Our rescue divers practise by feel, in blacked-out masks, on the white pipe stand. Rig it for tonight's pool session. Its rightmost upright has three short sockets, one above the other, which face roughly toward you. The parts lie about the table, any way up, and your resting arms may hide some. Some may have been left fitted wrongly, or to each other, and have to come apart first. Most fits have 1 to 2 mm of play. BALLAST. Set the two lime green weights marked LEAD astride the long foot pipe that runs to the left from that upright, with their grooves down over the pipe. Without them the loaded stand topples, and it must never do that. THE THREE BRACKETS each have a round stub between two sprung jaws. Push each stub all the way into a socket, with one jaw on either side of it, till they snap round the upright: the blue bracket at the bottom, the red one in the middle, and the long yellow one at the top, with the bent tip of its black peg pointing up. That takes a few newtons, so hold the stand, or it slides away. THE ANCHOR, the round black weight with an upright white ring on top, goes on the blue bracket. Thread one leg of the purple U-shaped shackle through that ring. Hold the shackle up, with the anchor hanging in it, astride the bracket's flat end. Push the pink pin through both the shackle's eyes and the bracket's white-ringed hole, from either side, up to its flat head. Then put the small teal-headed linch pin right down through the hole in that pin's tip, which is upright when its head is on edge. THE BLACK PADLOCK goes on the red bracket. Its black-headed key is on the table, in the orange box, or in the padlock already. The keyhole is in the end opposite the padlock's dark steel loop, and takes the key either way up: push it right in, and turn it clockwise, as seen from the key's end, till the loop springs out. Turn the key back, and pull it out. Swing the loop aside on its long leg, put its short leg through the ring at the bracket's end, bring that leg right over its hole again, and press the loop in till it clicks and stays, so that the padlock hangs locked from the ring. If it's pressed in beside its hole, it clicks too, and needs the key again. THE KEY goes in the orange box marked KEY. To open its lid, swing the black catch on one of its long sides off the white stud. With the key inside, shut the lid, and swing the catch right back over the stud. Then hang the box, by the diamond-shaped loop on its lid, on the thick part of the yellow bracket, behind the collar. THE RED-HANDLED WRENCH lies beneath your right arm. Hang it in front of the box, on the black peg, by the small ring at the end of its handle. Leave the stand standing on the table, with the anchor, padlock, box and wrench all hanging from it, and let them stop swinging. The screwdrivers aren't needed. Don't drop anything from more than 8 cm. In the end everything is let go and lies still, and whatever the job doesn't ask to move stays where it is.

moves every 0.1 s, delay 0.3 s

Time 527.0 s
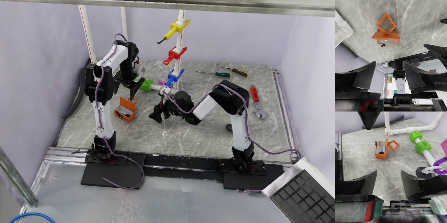C547 R480772502416524549551499586077 L448753507499600498588500452086

R457508503502504505500 L495494481514496493500
R457507505502504505500 L496496482515496492500
R459505506502504505500 L497497484515496492500
R473501504502503505500 L498497486518496491500
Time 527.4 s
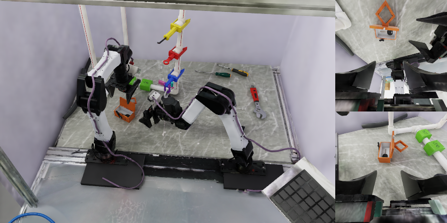C547 R469779501417524550552499586077 L446750499504599509589500455086

R486498502501503504500 L499497488521496490500
R494493501501502504500 L500494493523495489500
R494490502501502504500 L502491498525495488500
R494490501501502504500 L504485507526496488500
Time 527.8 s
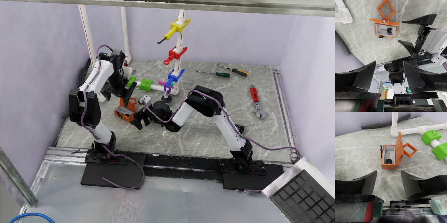C547 R460783502418522552553499585077 L444749493511596524591500459086

R494491501501502504500 L505484511525496489500
R494491500501501503500 L505487513519498492500
R495494499 L506488514515499493500
R497498499 L505490514512499495500
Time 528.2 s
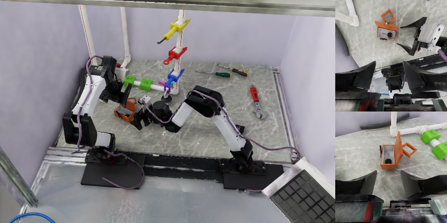C547 R460782503418521553555500584077 L443745491518587547594500465086

L504491513511499495500
L504490512511499496500
R501502500 L503489511511499496500
R501502499 L503489511511500496500
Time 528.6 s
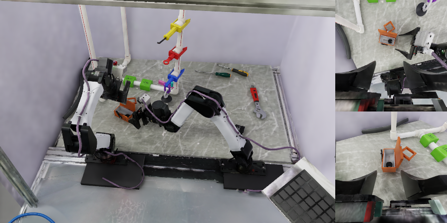C547 R458780503418519554555500584077 L444741493521580556594499466086

R501502499 L503490511511500496500
L503492510509500497500
R501502500 L503495509507501497500
L503497508505501498500
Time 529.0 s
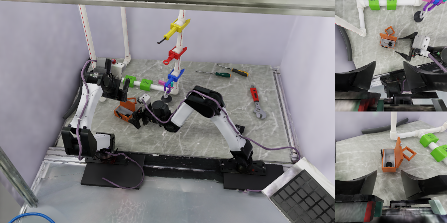C547 R458780503418519554555500584077 L444739494522576561595498468086

L503498507505501498500
L503499507505501499500
L503499507505501499500
L502498506504501499500
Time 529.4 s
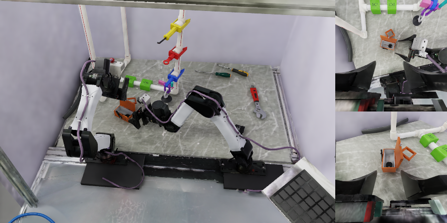C547 R458780503418519554555500584077 L444738495523574563595498468086

L502497504503501499500
L502498503
hold
hold
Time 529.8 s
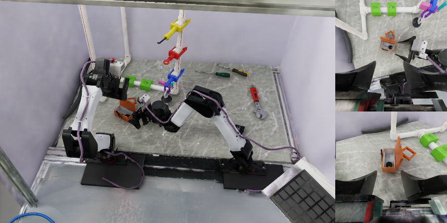C547 R458780503418519554555500584077 L445738496524572565595498467086

hold
hold
hold
hold
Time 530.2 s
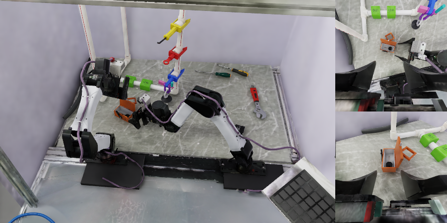C547 R458780503418519554555500584077 L445737497524571566594498467086

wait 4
R496507502
R493512505
R491513506
R489507507
R488498508502501503500
R488493508502501504500
R489492507502501504500
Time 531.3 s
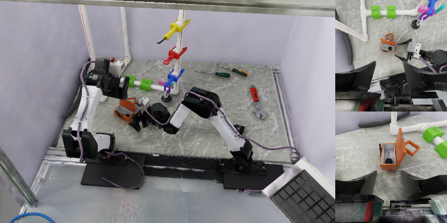C547 R458788503419523553555500584077 L445737497524571566594498467086

R491493507502501504500
R492495508502501503500
R492497509502501503500
R492499509
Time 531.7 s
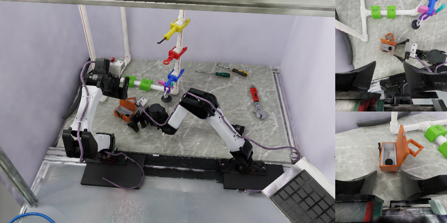C547 R456788504418522553555500584077 L445737497524571566594498467086

R495499508
R497499506
R499499504
R499499504
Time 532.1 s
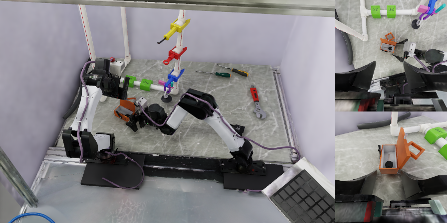C547 R453788505418519554555500584077 L445737497524572565594498467086

R499499504
R499499503
R499499502
hold
hold
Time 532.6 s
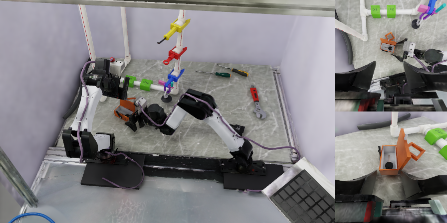C547 R453788506418518554555500584077 L445737497524572565594498467086

hold
R500499501499501500460
R500499501499501500460
R500499500499500500460
R500499499499500500460
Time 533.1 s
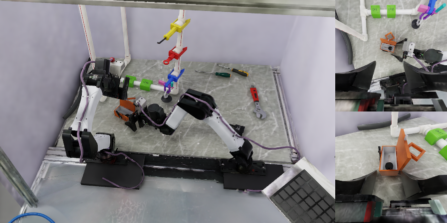C547 R453788506418519554555500584066 L445737497524572565594498467086

R500500499499500500460
R500500499499500500460
hold
hold
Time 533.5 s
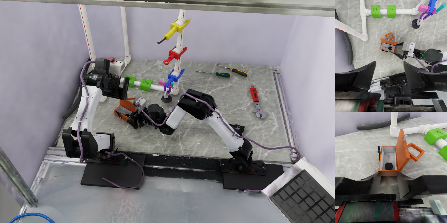C547 R453788506418519554555500583050 L445737497524572565594498467086

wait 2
R500482499
R500465499
R503463505499500494490
R505461511499500490490
R506461514499500488490
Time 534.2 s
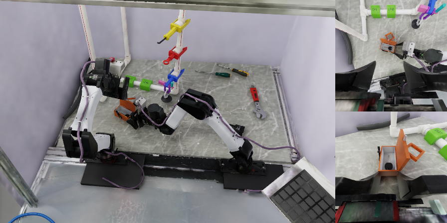C547 R453788506419520554556501583050 L445737497524572565594498467086

R509461516499500487490
R515461516499500486490
R519461514499499485490
R522459509498498485490
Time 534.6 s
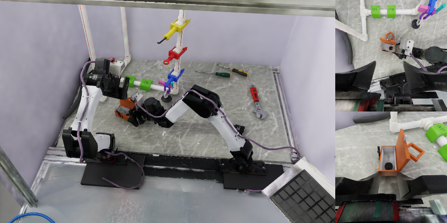C547 R455785506423537552555499583050 L445737497524572565594498467086

R524458504498497485490
R527456498497496486490
R529453493496495486490
R531450488496494488490
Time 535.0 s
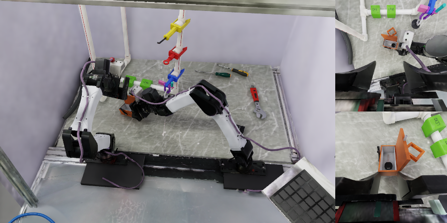C547 R462781509432555549556495583050 L445737497524572565594498467086

R533448486495494489490
R522451490498494495490
R520448490499494497490
R519447488499494498490
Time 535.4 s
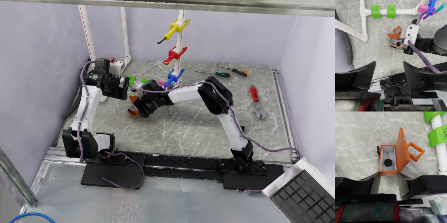C547 R474777505445573541554493584050 L445737497524572565594498467086

R517449489499494499490
R520447486499494500490
R521446484499494500490
R526448481498494500490
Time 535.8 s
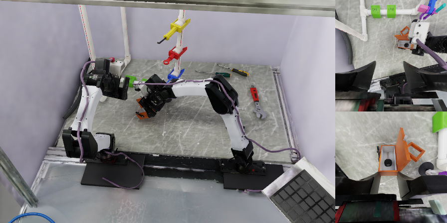C547 R483772500454582533551495586050 L445737497524572565594498467087

R529449480498494499490
R531451481498493499490
R533454482498493498490
R523462488500494501490
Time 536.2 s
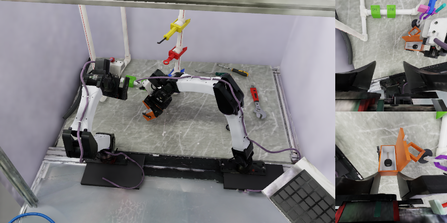C547 R492764493460588526549497587050 L445737497524572565594498467087

R526469494499497500490
R531475499498499499490
R539479502496501497490
R529480502
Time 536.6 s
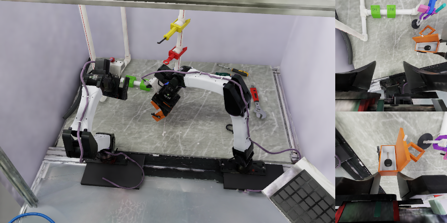C547 R502757489466592520548498588050 L445737497524572565594498467087

R529482507499503500490
R528484512499506501490
R531487516498509500490
R535487523500512501490
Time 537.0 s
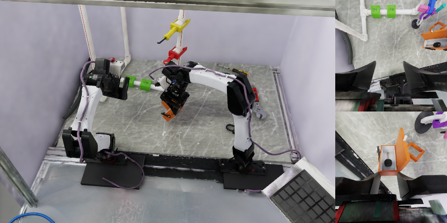C547 R514757490475595516554500584050 L445737497524572565594498467087

R535486527502514501490
R528485526503513502490
R524481531507514503490
R520478537510515504490
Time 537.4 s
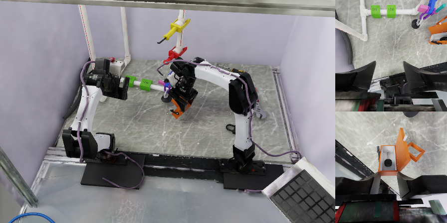C547 R525757495480597514564502577050 L445737497524572565594498467087

R515478537512514504490
R515477542514514505490
R513477546516514505490
R511477546516513506490
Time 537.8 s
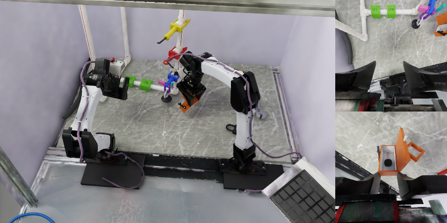C547 R533755503483597520576500565050 L445737497524572565594498467087

R510476552519513506490
R509477555520513506490
R508478556520512506490
R506479561521510507490
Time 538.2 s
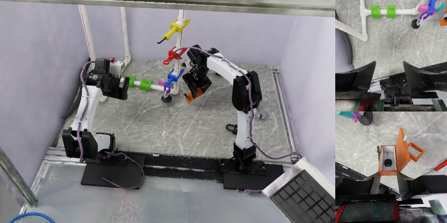C547 R539751513484594530584497554050 L445737497524572565594498467087

R504480564523508507490
R502480567524506507490
R499480555521504506490
R502479556523500503490
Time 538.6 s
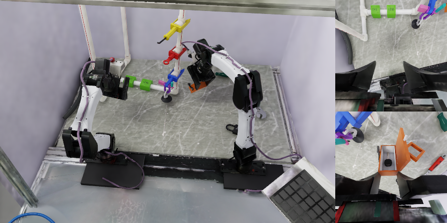C547 R543748524485589542590495543050 L445737497524572565594498467087

R506478558525496500490
R508478557526495498490
R514481557526491493490
R518484553525487488490
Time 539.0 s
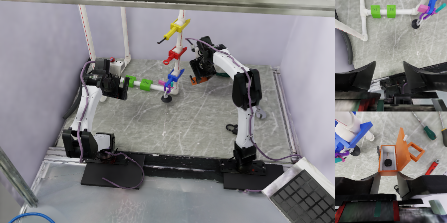C547 R545748535484584552592493539050 L445737497524572565594498467087

R513487542520488489490
R515490538519488487490
R515492535517488486490
R515492534517488486490
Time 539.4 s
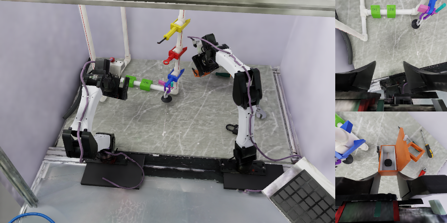C547 R550746546485577562588481544050 L445737497524572565594498467087

R512490530515491489490
R511489529515492490490
R509488527515493491490
R508488526514493492490
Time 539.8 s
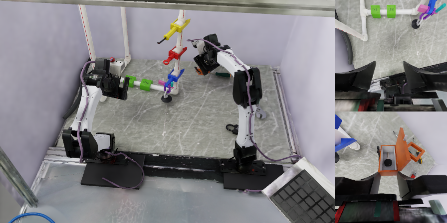C547 R554747550487574565581470551050 L445737497524572565594498467087

R509489526514494492490
R509489525514494492490
R509488525514494492490
R508488524513494493490
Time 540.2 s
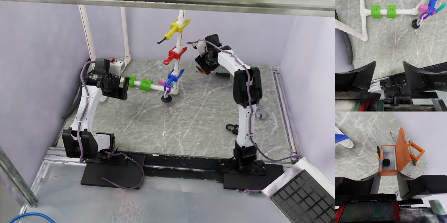C547 R556747553487573567575463554050 L445737497524572565594498467087

R506487523513496495490
R504487521512497496490
R502487519512498498490
R501487518511498498490
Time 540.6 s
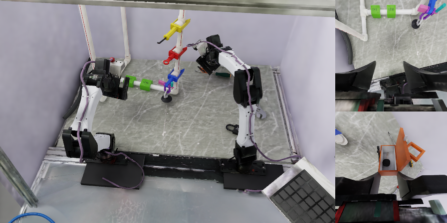C547 R558748555488572568571458557050 L445737497524572565594498467087

R501488518511499499490
R501487518511499499490
R500487517510499499490
R500487515509500500490
